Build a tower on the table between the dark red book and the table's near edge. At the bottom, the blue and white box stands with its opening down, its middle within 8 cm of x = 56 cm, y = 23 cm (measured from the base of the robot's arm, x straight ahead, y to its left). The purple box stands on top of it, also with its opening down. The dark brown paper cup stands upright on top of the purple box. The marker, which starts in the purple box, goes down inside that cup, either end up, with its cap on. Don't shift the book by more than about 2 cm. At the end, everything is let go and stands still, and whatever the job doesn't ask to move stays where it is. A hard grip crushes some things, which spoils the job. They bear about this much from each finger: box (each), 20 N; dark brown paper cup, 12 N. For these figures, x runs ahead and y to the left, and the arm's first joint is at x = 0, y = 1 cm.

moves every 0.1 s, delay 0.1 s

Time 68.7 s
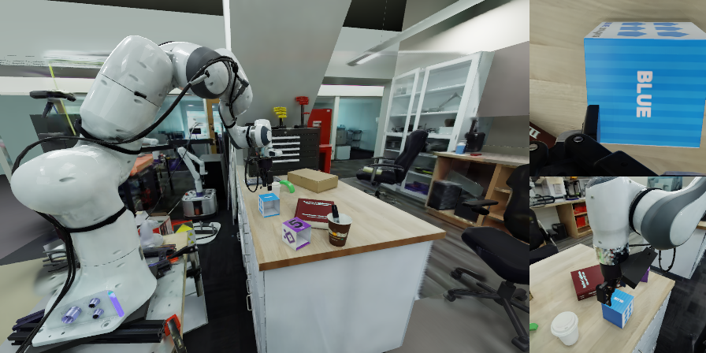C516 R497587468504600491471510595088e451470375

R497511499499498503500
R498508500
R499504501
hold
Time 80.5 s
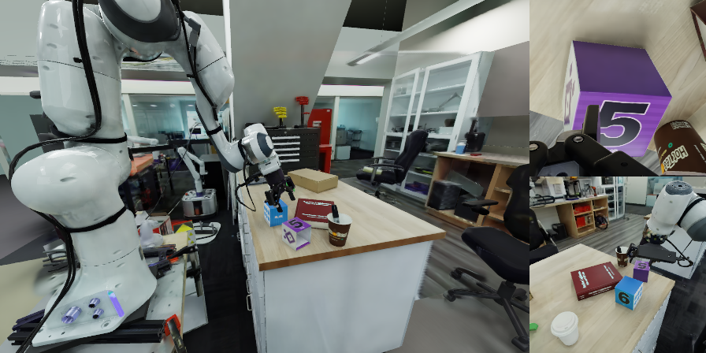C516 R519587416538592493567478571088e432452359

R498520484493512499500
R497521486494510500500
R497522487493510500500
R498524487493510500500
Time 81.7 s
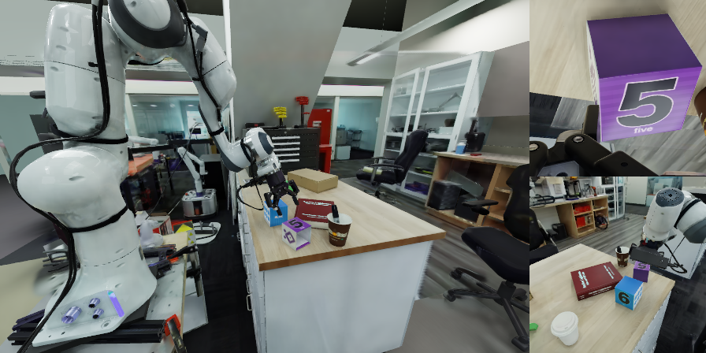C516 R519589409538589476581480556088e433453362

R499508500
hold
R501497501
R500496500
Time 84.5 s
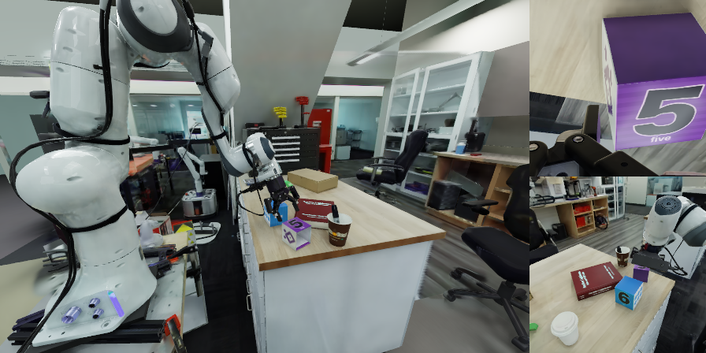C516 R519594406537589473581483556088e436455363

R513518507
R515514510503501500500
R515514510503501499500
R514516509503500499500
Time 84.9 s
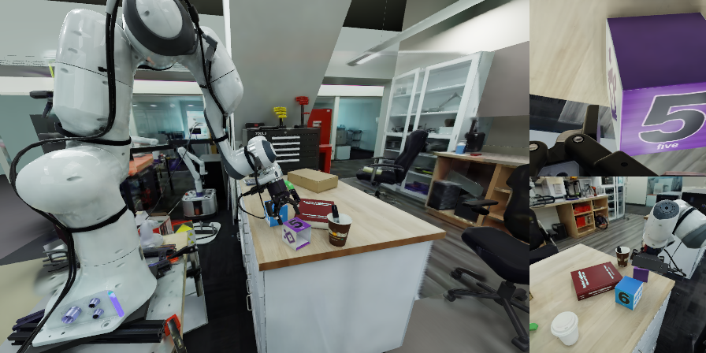C516 R520596405537589473581484556088e438456363

R512516508503500499500
R511517507503501500500
R510518506503501500500
R510516507503501500500
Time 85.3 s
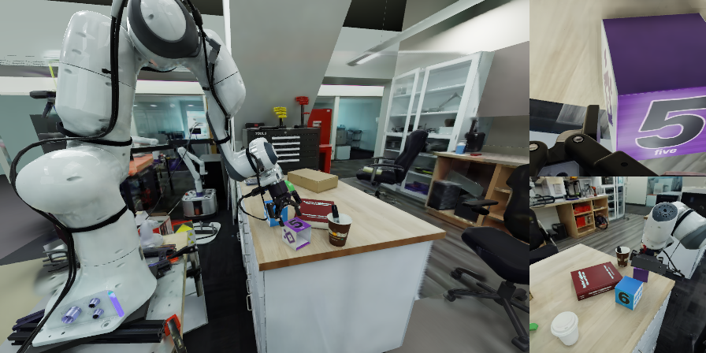C516 R521598405537589473581484556088e440457364

R510514507503500500500
R509512508503500499500
R509510509503500499500
R508510509
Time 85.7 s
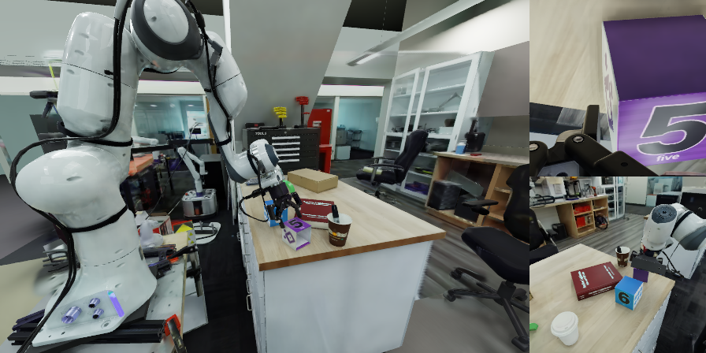C516 R522600404537589473581483556088e441458364

R508509508
R507509507
R505507505
R503504504
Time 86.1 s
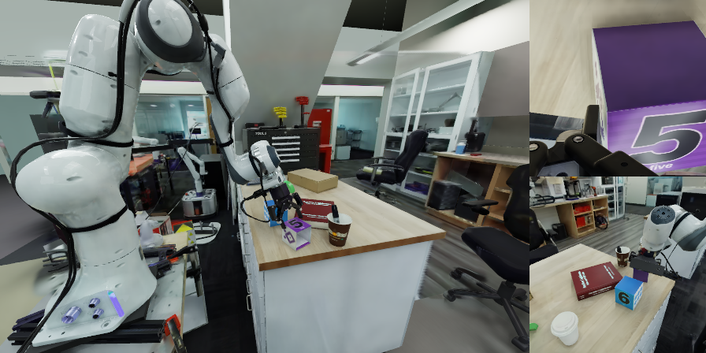C516 R523601406537589475581482556088e442459365

R501501502
hold
R499497500
R499497500
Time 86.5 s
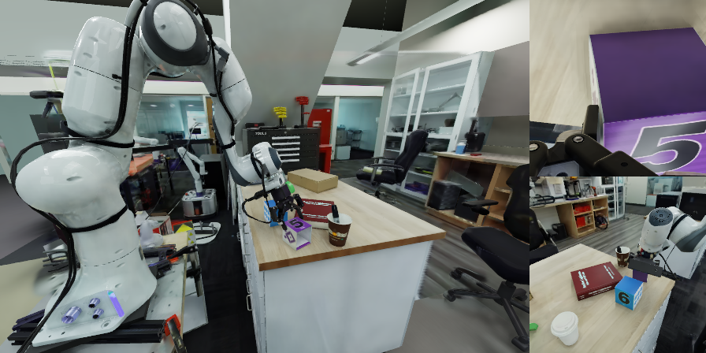C516 R524603406537590475581482555088e444460365

R498498500
R498498499
R499498499
R499498498
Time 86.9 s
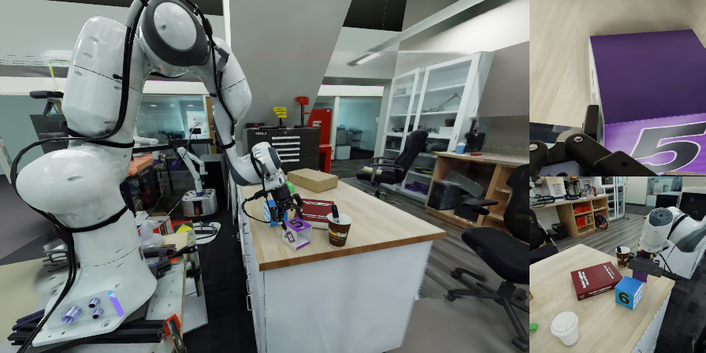C516 R524603407537590475581482556088e444460365

R499498498
R499498498
R499498498
R499498499
R499500498498501503500
R499502497496501505500
R499505495494502509500
R500508496492502511500
R501510498492502512500
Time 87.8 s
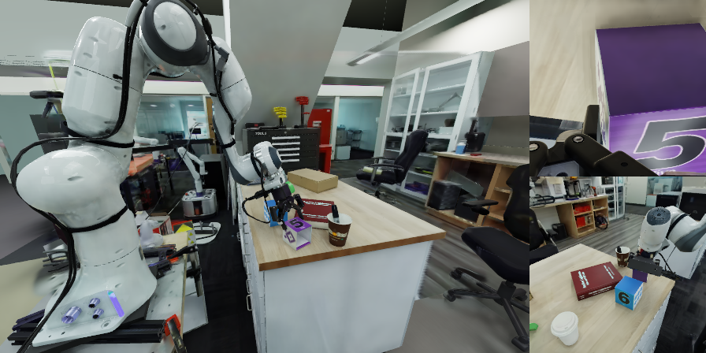C516 R524602405534590472583485554088e444460366

R502514500493501513500
R502514501495501510494
R502513502497500508494
R501511502498500506495
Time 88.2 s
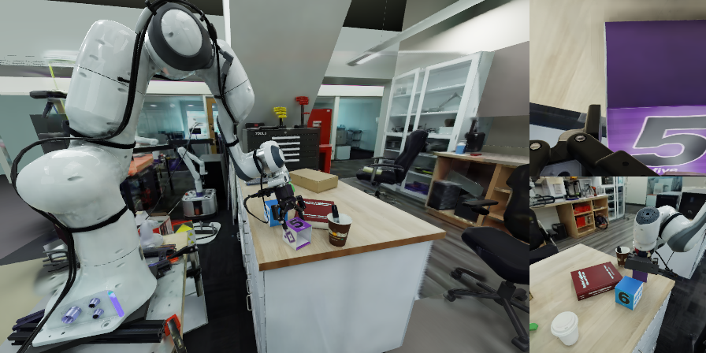C516 R524603404528590467584494554084e445462367

R499510502499500506500
R499510502499500505500
R499510501499500505500
R499510501499500504500
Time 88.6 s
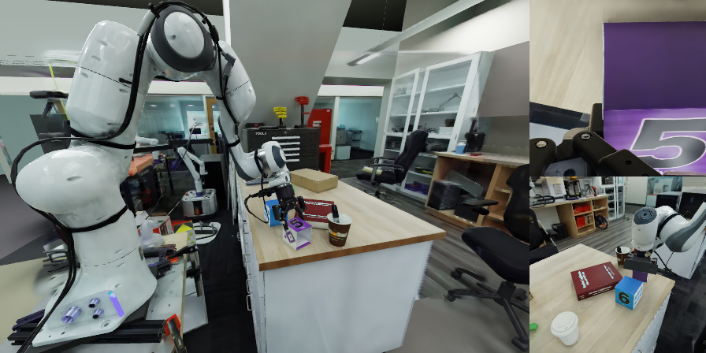C516 R525603404526590466584496554082e446462367

R499510501500500504500
R499510501
R499510501
R499510501
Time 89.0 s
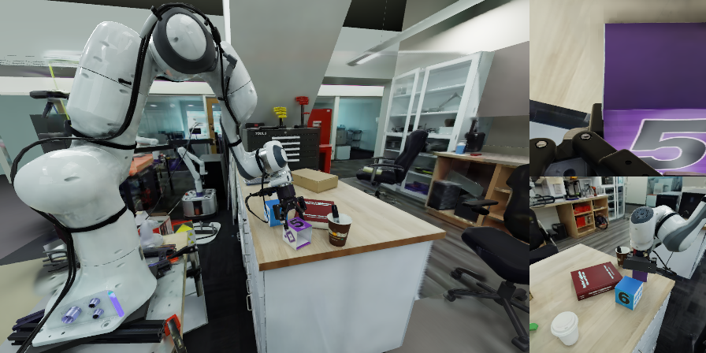C516 R525603405524591465584498554082e447463367

R499509501
R499509501
R499509501
R499509501
R499509501
R499509501
R499509501
R499509501
R499509501
R499509501
R499509501
R499509501
R499501501
R499494501
R499486501
R499479501
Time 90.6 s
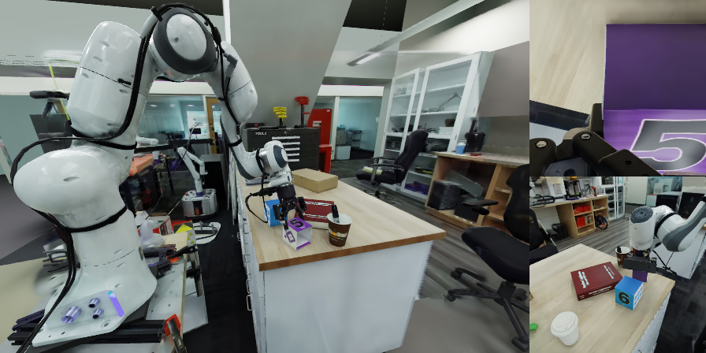C516 R525603405523591465584499554082e447463366

R499479500
R499481499
R499484497
R498487496
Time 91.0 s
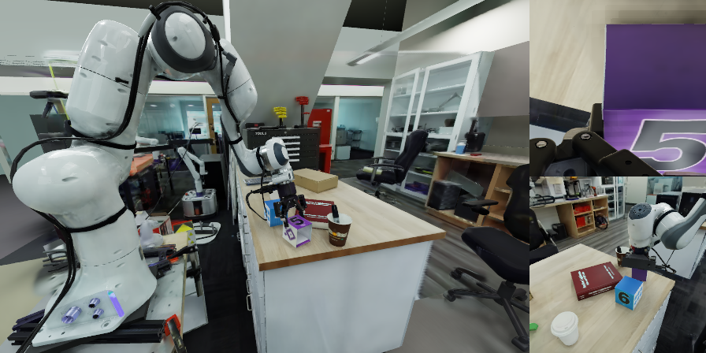C516 R525601406522591466584500554082e447462366

R498488496
R498488496
R498489497
R497491497
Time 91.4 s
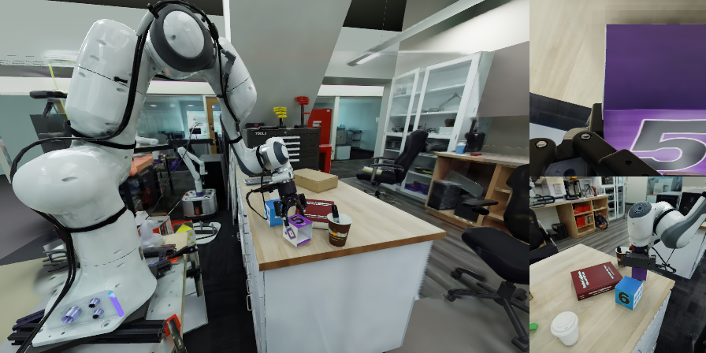C516 R525600405522591466584500554082e446462366

R496495497
R495499497
R496501498
R498502500
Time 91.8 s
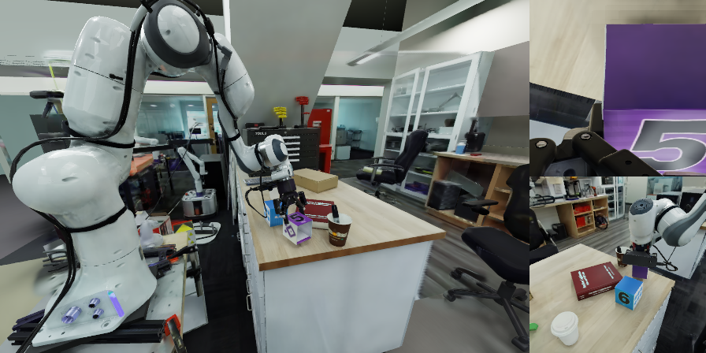C516 R525597405523591465584500554082e444460365

R500502501
R502501502
R502501502
R502501502
R502501502
R502501502
R502501502
R502501502
R502501502
R500489506505501501500
R498478509509501504500
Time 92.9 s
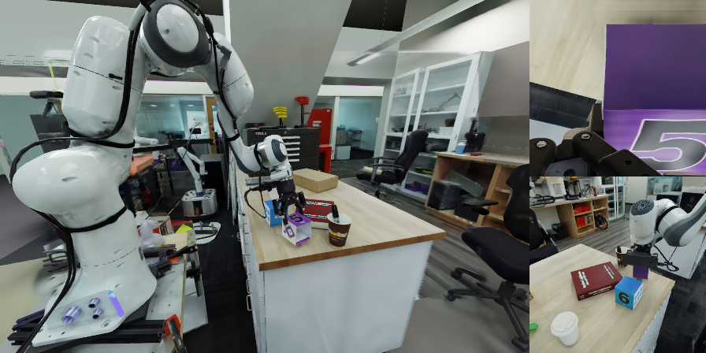C516 R524598405522591466584500554082e444460365

R495459513515502507500
R493443515519502509500
R491433516522501509500
R488429515523501509500
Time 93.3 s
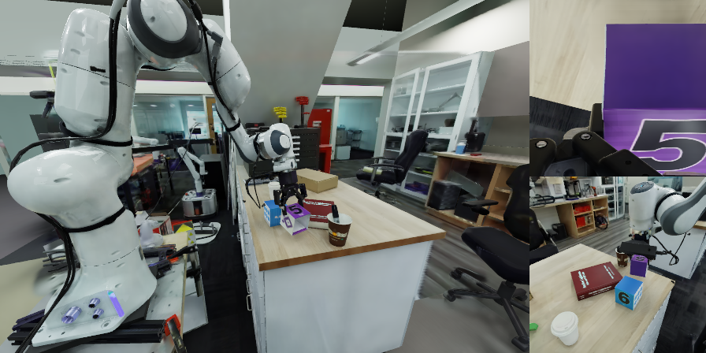C516 R523588411514597480587498550082e440456361

R484438514524501510500
R482448513523501511500
R480466512522501512500
R480481513522502512500
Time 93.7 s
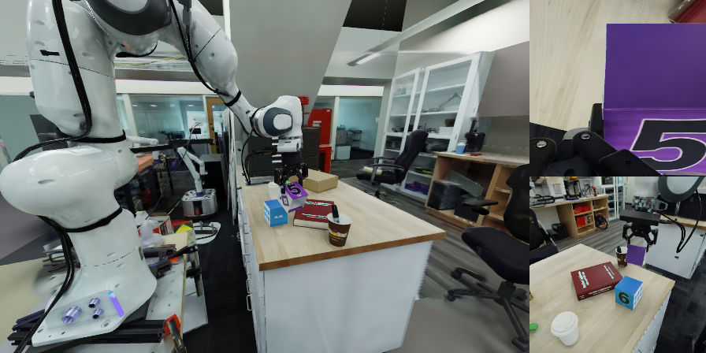C516 R522569418504600507588493546082e429450355

R481493514522502513500
R481499515523502513500
R482501516523501513500
R483501517523501513500
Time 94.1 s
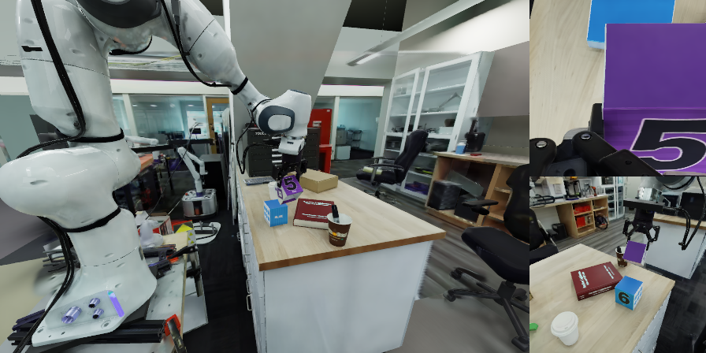C516 R518565423493595532591492542082e427449353

R483502518523501514500
R484504520524501514500
R485509521525501514500
R486514522525502514500
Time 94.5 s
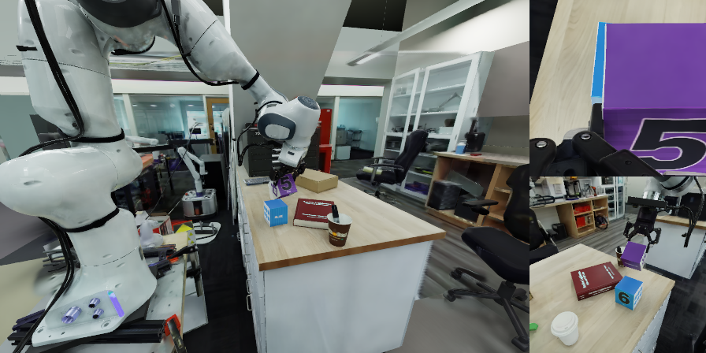C516 R514564429484582554593493537082e430450352

R487518522525502515500
R487521522525501515500
R488520522525501514500
R490518520523501513500
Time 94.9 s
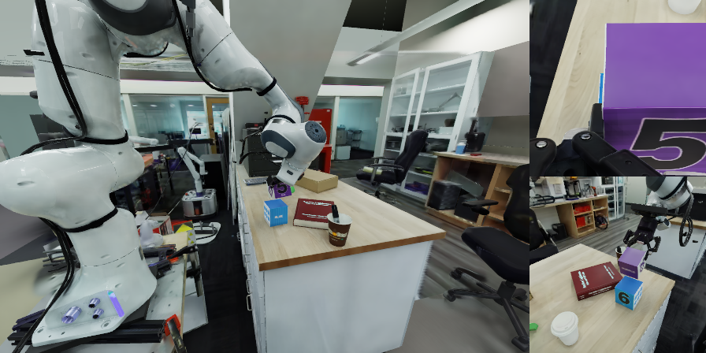C516 R510569435477564573594496533082e437453351

R493514518519501511500
R496512514514500508500
R499509511510499506500
R500507509507499504500
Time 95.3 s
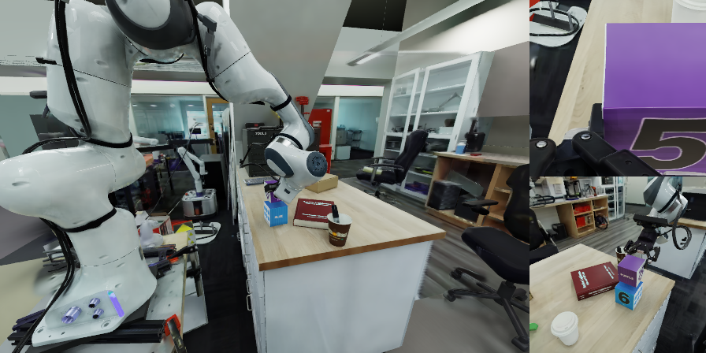C516 R508574438474549583595498531082e446458349

R501506508506499504500
R500506507505499504500
R500507506505499504500
R500507505505499504500
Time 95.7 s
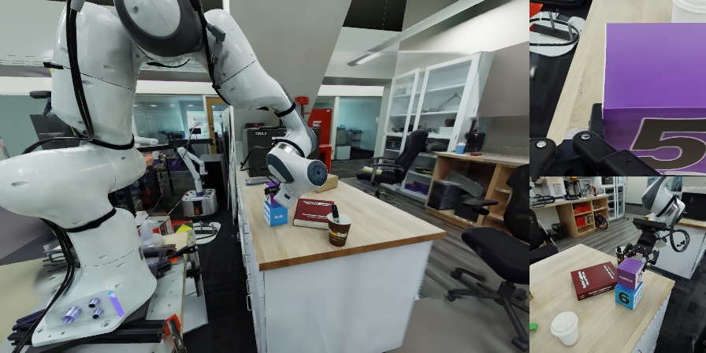C516 R508577439473546585595499531082e450460349

R500504505504499503500
R500502504504499503500
R500499504503499503500
R500498504503499503500
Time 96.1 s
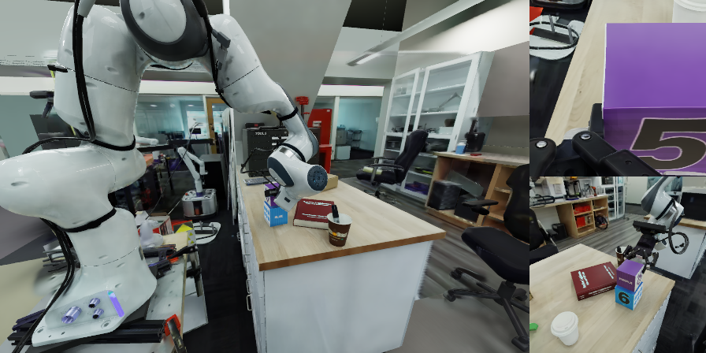C516 R508579440473545585595499531082e452461349

R500498504503499503500
R499498504503499503500
R500499503502500503500
hold
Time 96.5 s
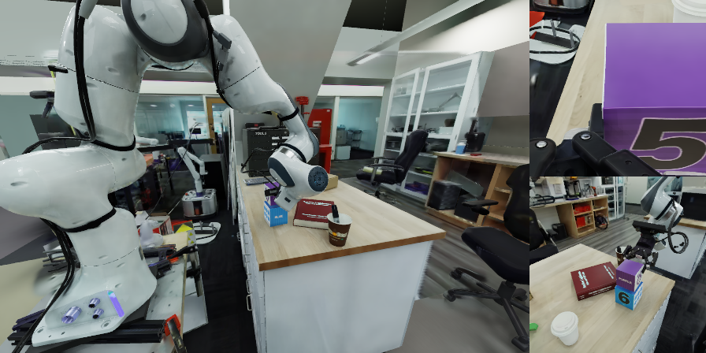C516 R507578440472543586595499531082e452462349

hold
hold
hold
hold
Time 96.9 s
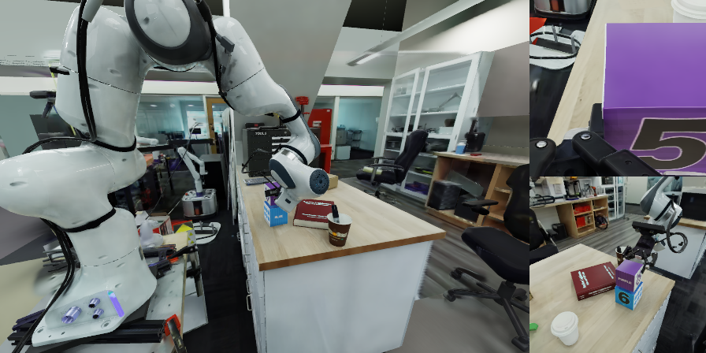C516 R508579441472541587595500531082e453463348

hold
hold
hold
R499503499
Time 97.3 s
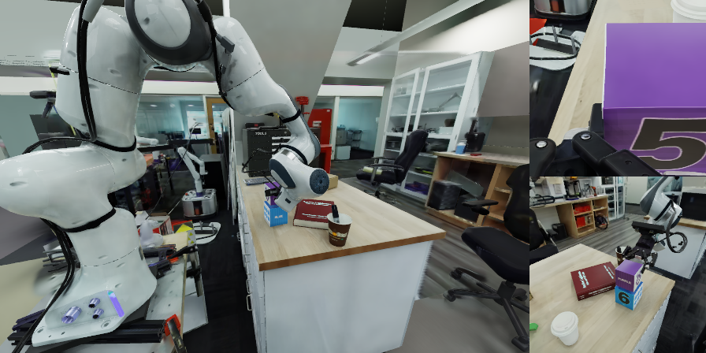C516 R508578441472541587595500531082e453463348

R500506499
R500507499
R500510499
R500512499
R501512499
R502510499
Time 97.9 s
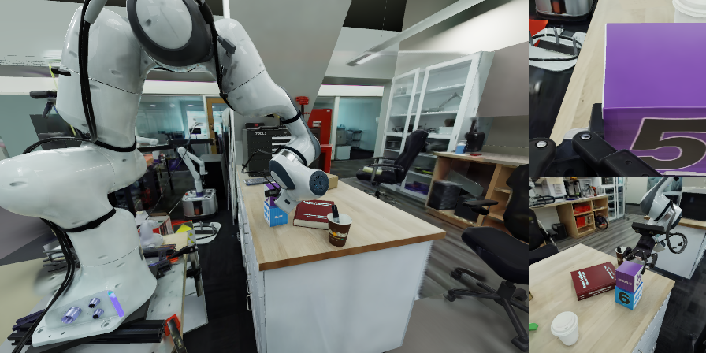C516 R507579441471541587595502531082e454463348

R503508499
R503506499
R503506499
R503506499
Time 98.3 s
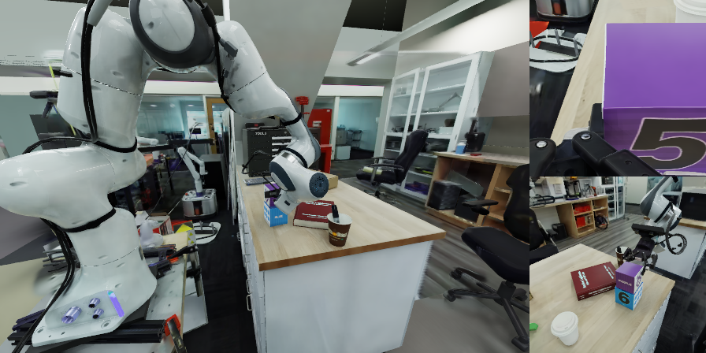C516 R507580441471541587595502531082e455464348

R502505499
R501504499
R500502500
hold
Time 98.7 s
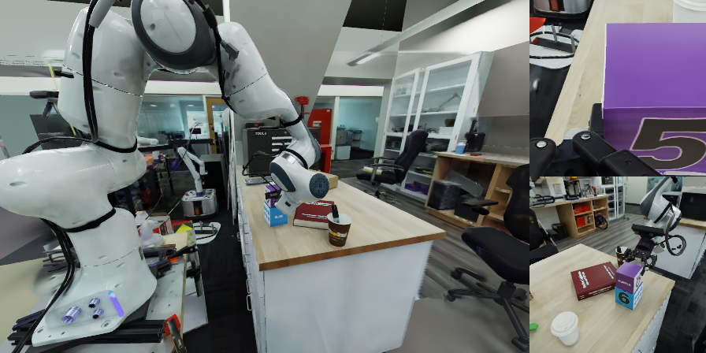C516 R508581441472541587595501531082e455464348

hold
R499501500500499500506
R499501500500499500506
R499501500500499500505
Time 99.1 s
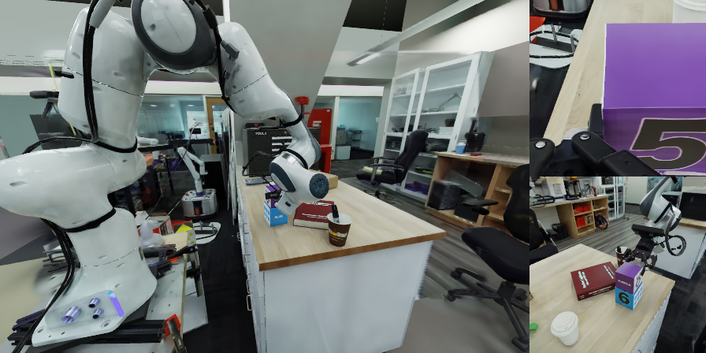C516 R508582441472541587595500531085e455464348

hold
hold
hold
hold
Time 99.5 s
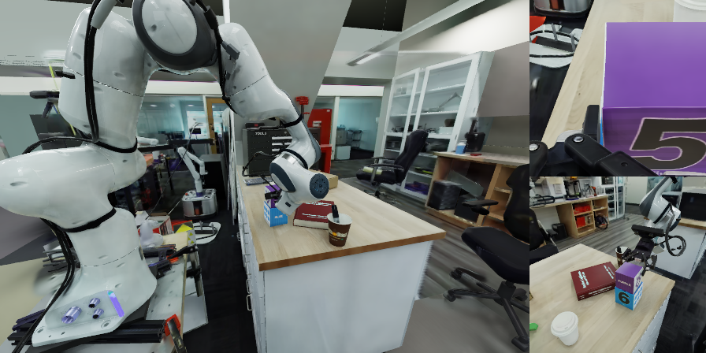C516 R508582441472542586595500531088e455465348

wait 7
R501494494
R503490488
R504485482
R505482478
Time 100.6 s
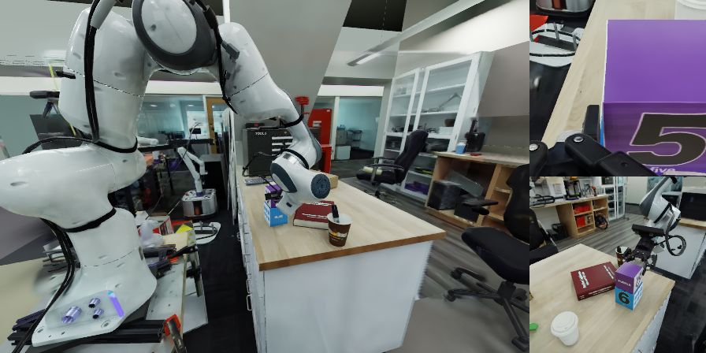C516 R508582440471542586595500532088e455464348

R505476473
R505473470
R509469465499500499460
R512466460499498498460
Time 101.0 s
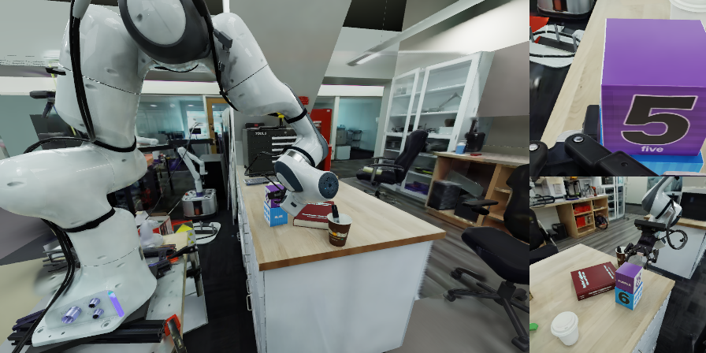C516 R511578433471541586595499533087e454463346

R517473464498493493460
R522481470498488488460
R525488477498484484464
R527493483498482482473
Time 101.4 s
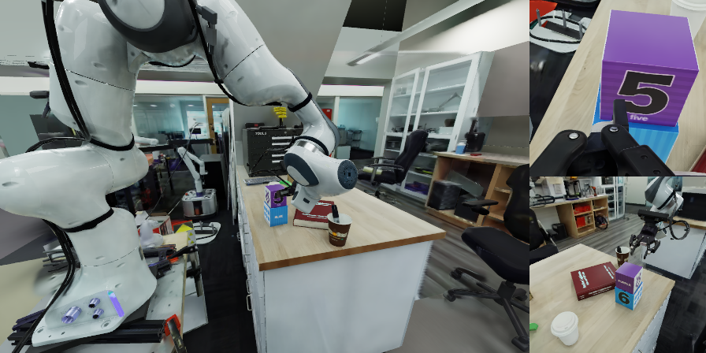C516 R517571422467545583591492540052e452461343

R529497485499481482482
R531500485500480482491
R533501485501480482500
R534502486501480482500
